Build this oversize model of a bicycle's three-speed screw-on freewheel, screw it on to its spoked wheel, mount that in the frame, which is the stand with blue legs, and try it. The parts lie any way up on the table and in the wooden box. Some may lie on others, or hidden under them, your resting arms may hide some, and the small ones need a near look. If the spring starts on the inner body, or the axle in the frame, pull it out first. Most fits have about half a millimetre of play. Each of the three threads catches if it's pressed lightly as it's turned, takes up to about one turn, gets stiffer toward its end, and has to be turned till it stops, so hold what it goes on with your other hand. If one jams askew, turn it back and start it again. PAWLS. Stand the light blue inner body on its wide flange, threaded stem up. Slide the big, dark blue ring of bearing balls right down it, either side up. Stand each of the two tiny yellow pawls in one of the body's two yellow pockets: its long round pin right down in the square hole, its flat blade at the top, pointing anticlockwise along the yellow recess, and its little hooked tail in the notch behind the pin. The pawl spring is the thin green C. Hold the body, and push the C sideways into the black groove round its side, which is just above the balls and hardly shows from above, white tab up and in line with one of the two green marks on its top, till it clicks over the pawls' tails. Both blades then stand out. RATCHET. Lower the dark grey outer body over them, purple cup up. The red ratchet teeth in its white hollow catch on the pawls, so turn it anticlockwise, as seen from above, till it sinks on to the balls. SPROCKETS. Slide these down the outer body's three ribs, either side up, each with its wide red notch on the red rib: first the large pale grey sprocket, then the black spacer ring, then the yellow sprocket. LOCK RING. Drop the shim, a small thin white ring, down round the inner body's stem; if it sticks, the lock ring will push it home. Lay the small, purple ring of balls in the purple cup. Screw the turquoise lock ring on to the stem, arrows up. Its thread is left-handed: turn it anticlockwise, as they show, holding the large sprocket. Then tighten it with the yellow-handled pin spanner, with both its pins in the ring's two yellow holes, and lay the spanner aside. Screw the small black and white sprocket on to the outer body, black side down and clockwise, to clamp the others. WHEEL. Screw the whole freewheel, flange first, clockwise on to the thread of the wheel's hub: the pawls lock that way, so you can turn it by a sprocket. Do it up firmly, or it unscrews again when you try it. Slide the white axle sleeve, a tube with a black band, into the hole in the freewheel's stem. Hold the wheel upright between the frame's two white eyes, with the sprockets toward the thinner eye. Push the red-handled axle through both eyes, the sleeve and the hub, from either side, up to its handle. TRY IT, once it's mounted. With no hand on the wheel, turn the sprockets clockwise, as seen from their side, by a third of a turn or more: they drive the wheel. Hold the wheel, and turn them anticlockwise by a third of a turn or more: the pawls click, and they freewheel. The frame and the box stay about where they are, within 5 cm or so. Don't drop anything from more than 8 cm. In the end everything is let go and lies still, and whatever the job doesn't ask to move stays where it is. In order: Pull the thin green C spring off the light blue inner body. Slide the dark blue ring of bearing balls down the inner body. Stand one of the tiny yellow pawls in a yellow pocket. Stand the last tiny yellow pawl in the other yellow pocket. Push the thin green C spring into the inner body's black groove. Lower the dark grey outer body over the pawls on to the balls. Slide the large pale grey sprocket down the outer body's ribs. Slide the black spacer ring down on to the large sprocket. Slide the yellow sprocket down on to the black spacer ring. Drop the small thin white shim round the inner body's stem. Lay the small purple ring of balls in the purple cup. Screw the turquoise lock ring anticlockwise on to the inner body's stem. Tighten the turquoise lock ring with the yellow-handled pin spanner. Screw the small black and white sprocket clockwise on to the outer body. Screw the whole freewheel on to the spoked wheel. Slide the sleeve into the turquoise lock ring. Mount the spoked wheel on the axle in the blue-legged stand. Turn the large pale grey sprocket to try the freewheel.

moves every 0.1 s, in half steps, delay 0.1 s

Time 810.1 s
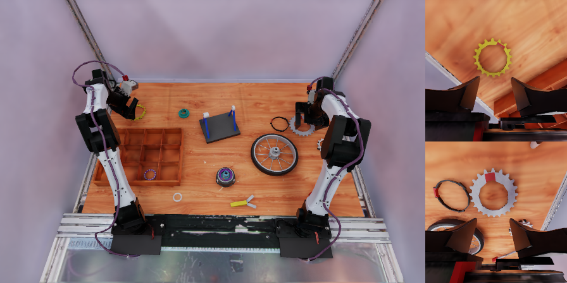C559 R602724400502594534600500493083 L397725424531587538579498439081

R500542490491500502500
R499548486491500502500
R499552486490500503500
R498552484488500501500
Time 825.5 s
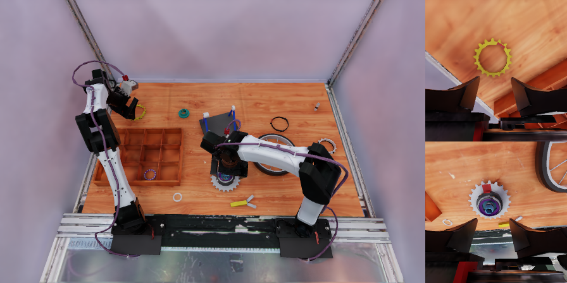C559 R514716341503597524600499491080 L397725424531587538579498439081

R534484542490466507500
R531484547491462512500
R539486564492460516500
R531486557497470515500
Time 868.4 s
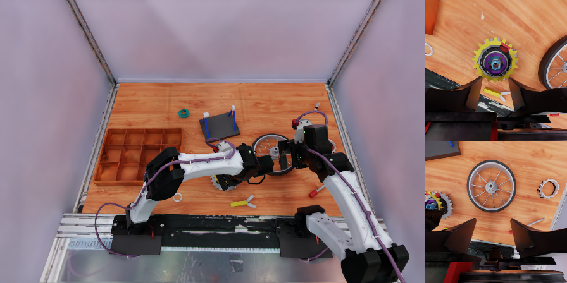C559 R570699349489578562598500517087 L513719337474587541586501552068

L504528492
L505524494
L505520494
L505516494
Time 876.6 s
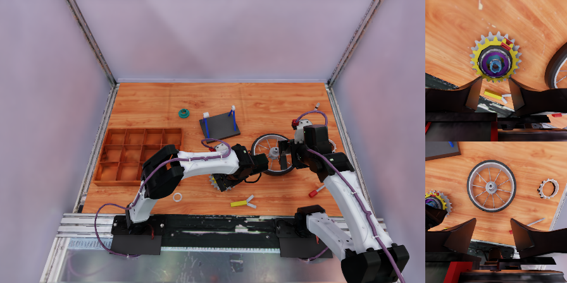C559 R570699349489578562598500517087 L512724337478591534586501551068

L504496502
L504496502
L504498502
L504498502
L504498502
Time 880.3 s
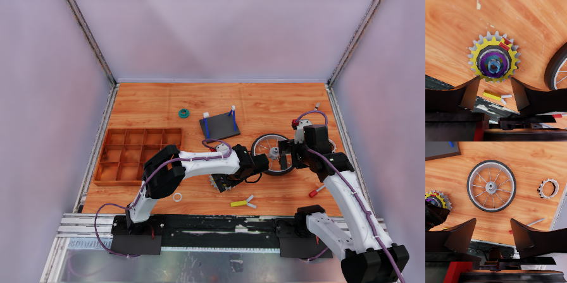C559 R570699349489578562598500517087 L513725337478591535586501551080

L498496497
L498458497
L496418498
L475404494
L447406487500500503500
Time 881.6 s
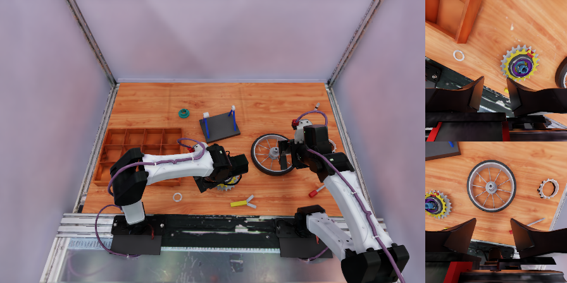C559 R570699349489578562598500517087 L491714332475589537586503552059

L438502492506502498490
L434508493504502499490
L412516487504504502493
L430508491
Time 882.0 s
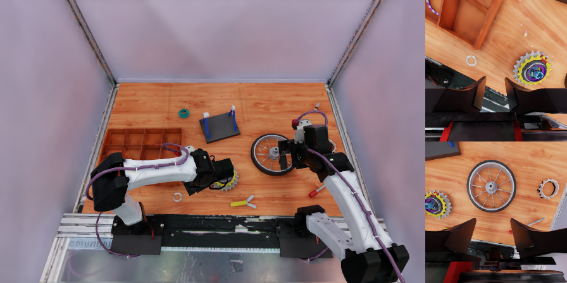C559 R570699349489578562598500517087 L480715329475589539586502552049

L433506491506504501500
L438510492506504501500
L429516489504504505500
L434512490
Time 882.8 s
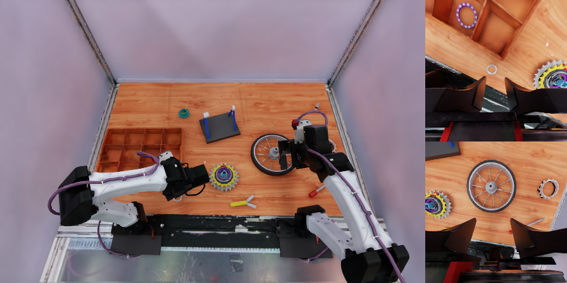C559 R570699349489578562598500517087 L463717326475587542586500551049

L486528501
L488524501
L490520503
L488520501
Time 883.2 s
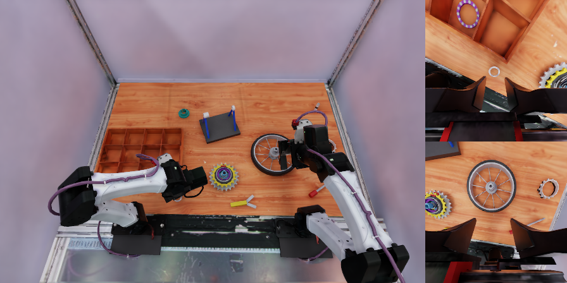C559 R570699349489578562598500517087 L461721326474587541586501550049

L490520500
L490516500
L493510500
L494506502
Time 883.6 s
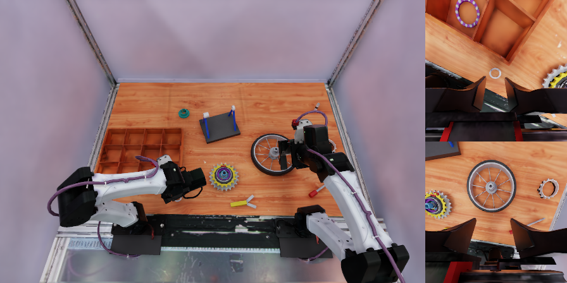C559 R570699349489578562598500517087 L460723326475587542586501550049

L494504502
L493504500
L493504500
L493504500
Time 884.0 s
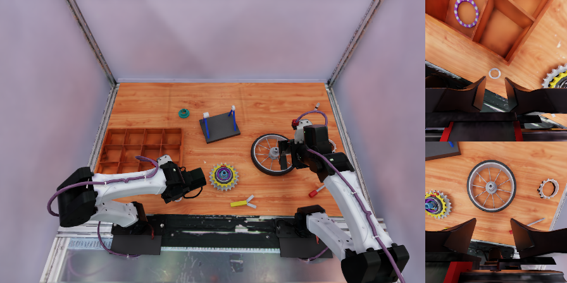C559 R570699349489578562598500517087 L460724326475587542587500550049

L494502499
hold
hold
hold
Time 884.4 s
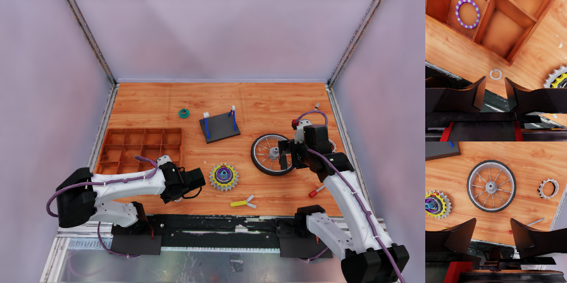C559 R570699349489578562598500517087 L460724326475587542587501550049

hold
L503506498501500502500
L505510494
L505510494
L505516496
L504518499
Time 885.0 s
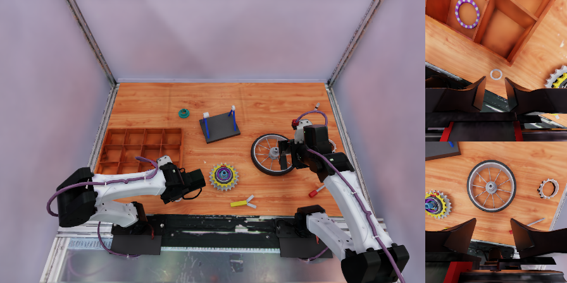C559 R570699349489578562598500517087 L460724326475587543587501549049

L504518499
L504520499
L506520498
L504520499
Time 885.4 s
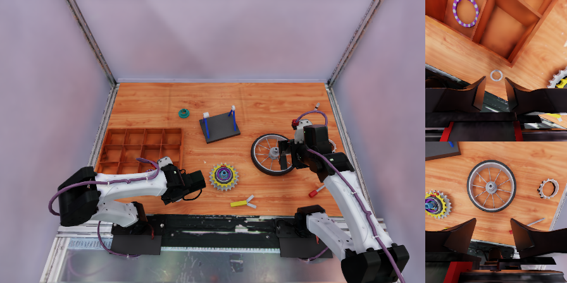C559 R570699349489578562598500517087 L459727326474587543587502549049

L506520501
L507520500
L507518500
L506520501
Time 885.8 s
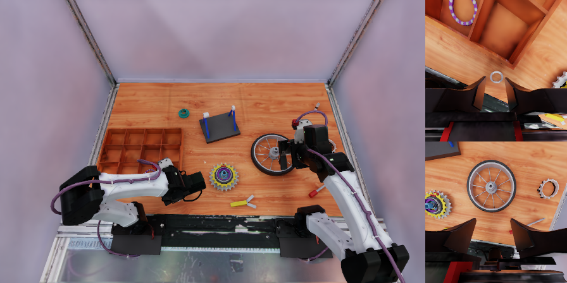C559 R570699349489578562598500517087 L459729326474587543587502549049

L506520501
L504520499
L504514499
L506508501
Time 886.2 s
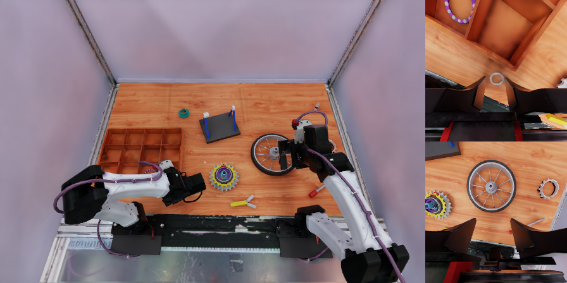C559 R570699349489578562598500517087 L459732326474587543587502549049

L506504501
L504504499
L503504498
L500500500500500500500
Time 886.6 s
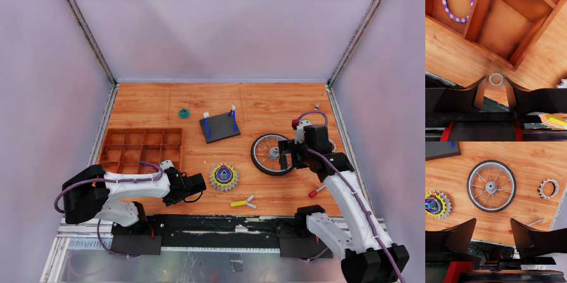C559 R570699349489578562598500517087 L460732326475587543587501549049

hold
hold
hold
L500500500500500500460
L500500500500500500460
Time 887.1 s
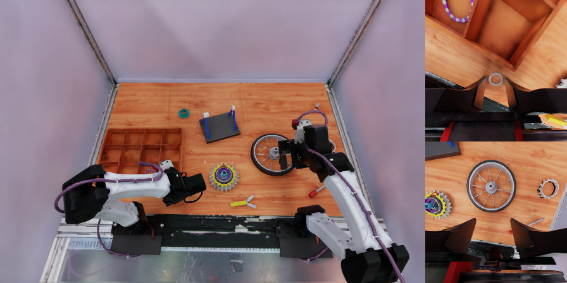C559 R570699349489578562598500517087 L460732326475587543587501549043

L500500500500500500464
L500500500500500500466
L500500500500500500466
L500500500500500500466
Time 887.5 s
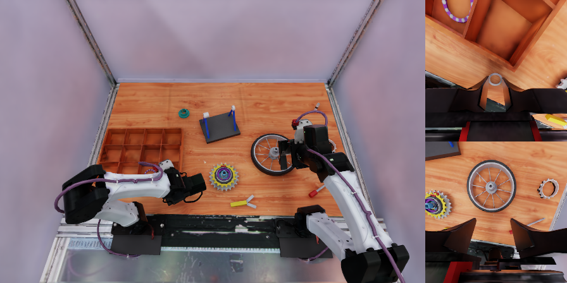C559 R570699349489578562598500517087 L460732326475587543587501549035

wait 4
L500462500
L500426500
L515402506
L530394512
L542428518496498505490
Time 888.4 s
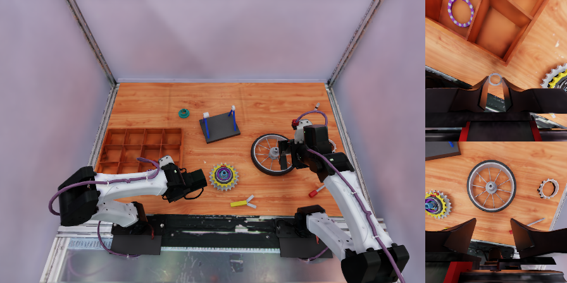C559 R570699349489578562598500517087 L463723327478587544587497549035

L550458519496496511490
L559480525496496511490
L569484528498494507490
L577478532498494501490
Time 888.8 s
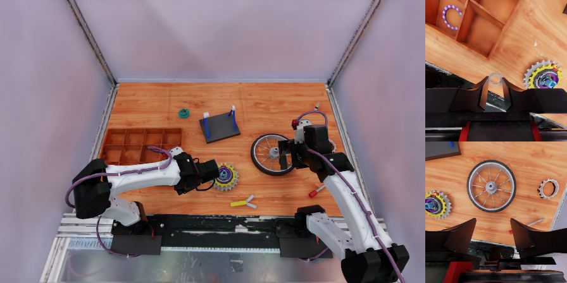C559 R570699349489578562598500517087 L472717331475587543587501550035

L581476533500494500490
L580478532500494500490
L577480532498492501490
L576480530498492501490
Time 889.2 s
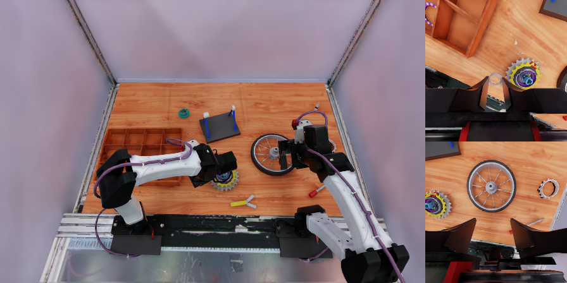C559 R570699349489578562598500517087 L486715338474587543586500551035

L572480528498494501490
L563482522497494502490
L548484516498494504490
L537486512496494505490
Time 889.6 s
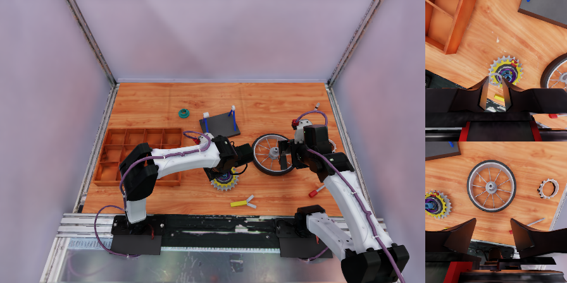C559 R570699349489578562598500517087 L499713343474587543585499553035

L528488506496494505490
L517490502496496505490
L510496500
L506502498
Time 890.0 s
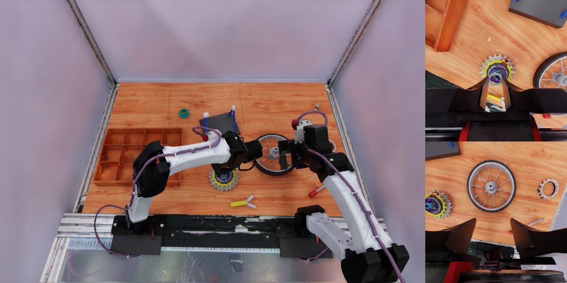C559 R570699349489578562598500517087 L505712346473586542584500554035

L509506498
L513506500
L513506500
L516506501
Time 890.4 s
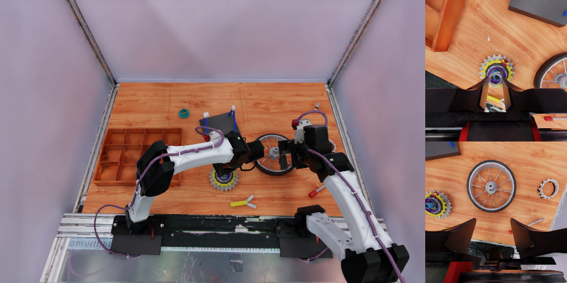C559 R570699349489578562598500517087 L506714346471586542584502554035

L513502500
L512500499
L509496498
L509494498
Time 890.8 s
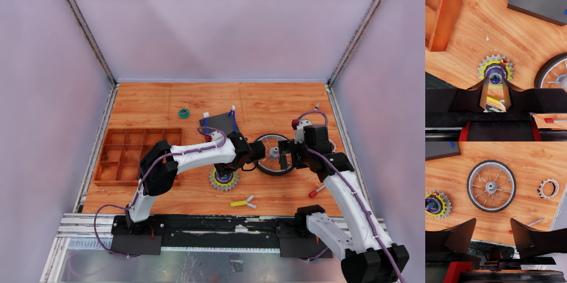C559 R570699349489578562598500517087 L506715347471586541584503554035

L509494498
L509494498
L505496496
L501498494
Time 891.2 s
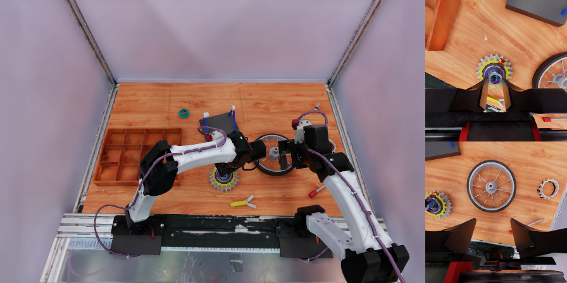C559 R570699349489578562598500517087 L508714347472586542584501555035

L498500494
L498500494
L499500496
L499500496
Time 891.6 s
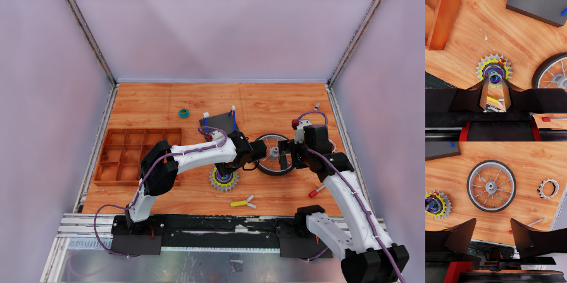C559 R570699349489578562598500517087 L507714347471586541583501555035

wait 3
L499502498499498498490
L496502498496498498490
L496504498
L496506501
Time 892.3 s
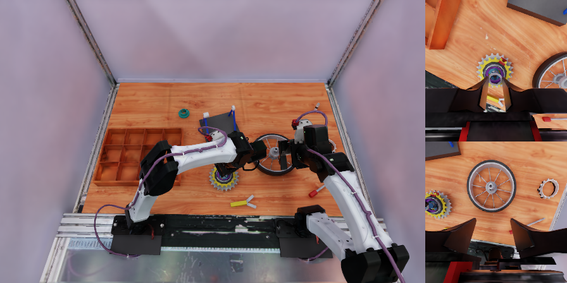C559 R570699349489578562598500517087 L507714346471587541583502555035

L494508502
L494510502
L494512502
L495512504
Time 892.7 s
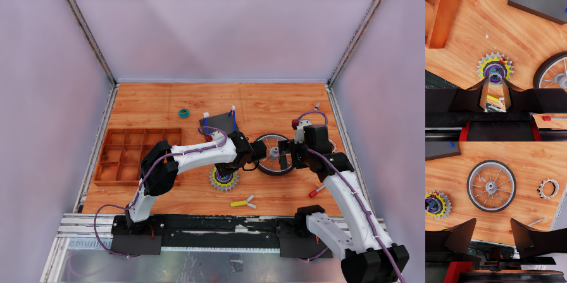C559 R570699349489578562598500517087 L507715346471587540583502555035

L496514505
L496514505
L496518505
L496522505
